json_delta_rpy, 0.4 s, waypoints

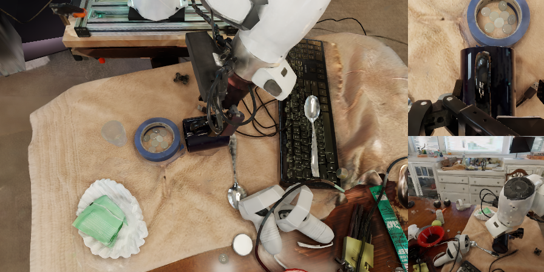R 455 154 99, 10 -39 -92, -97 -22 -1, 87. Camera 777 145 641, -45 0 -89, 0 100 1

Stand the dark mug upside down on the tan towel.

{"arm": {"position": {"x": -1.7, "y": 14.7, "z": 10.7}, "rotation": {"roll": -22.2, "pitch": -3.9, "yaw": -0.9}}}
